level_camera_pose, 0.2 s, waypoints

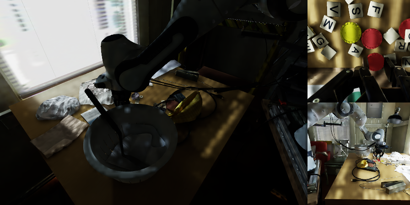R -127 505 501, 0 100 0, 71 0 -71, 30. Camera 520, 0 65 76, 100 0 0
R468626375500600500571500429030

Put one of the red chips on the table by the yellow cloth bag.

R472614377501600500563499422000
